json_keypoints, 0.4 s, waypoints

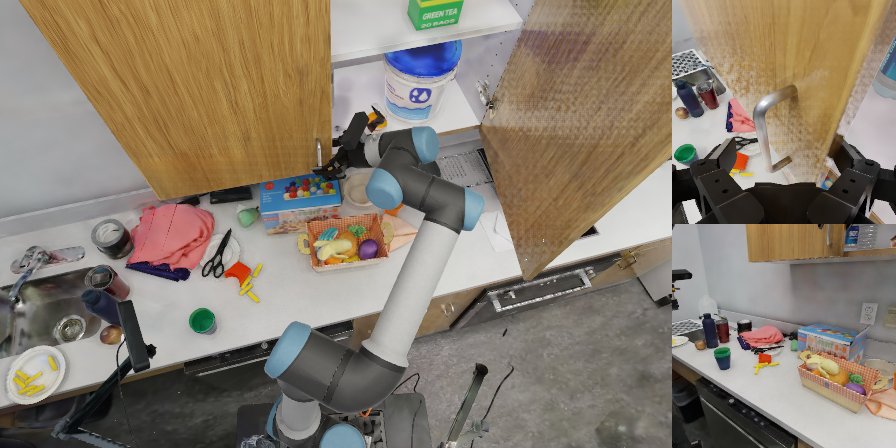R 637 -112 585, 50 66 -57, 80 -61 0, 85. Camera 6 17 1431, 46 -12 -88, -25 -97 0
{"arm": {"points": [576.9, -190.2, 653.0, 594.9, -79.8, 584.9, 678.3, -143.3, 584.6]}}

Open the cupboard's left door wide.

{"arm": {"points": [465.6, -177.5, 655.0, 475.0, -66.2, 586.7, 563.2, -123.1, 586.8]}}
